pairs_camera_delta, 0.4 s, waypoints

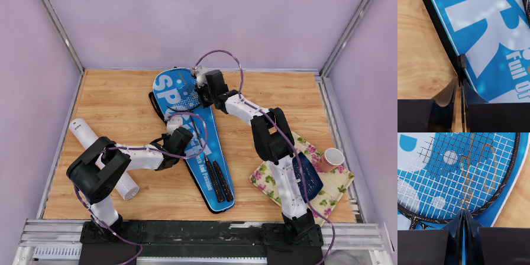R 6 -145 1162, -49 -24 84, 78 -54 31, 0. L -91 55 1073, -1 -30 95, 100 -1 1, 4. Camera 982, 1 -50 -86

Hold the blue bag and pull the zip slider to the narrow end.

R: position x=+1 y=+11 z=+4 rotation rx=-2.0 ry=+0.4 rz=-0.3 | L: position x=+21 y=+46 z=-26 rotation rx=-0.6 ry=-1.4 rz=-0.8 grip=-4
